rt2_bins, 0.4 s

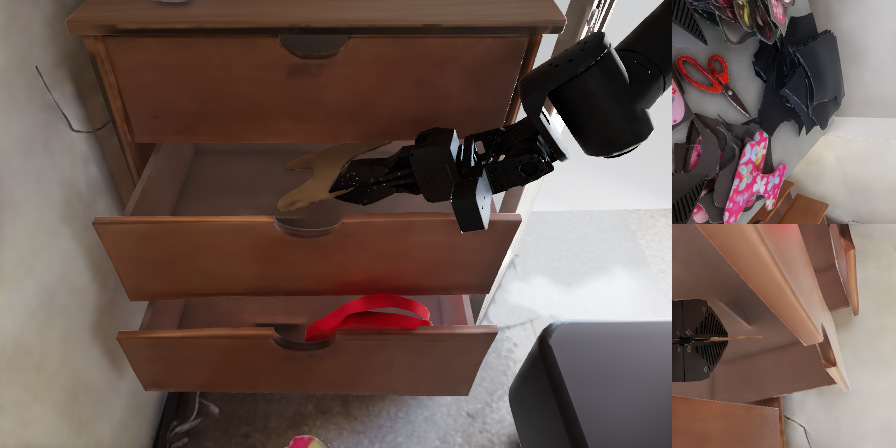R 509 -304 -49, 87 -20 -45, 40 -25 88, 2. L 371 436 200, 73 -34 -59, -42 -91 0, 108. Camera 518 222 409, 0 -70 -71, -100 0 1

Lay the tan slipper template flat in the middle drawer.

0 134 121 122 117 132 130 255 128 128 128 128 128 128 0
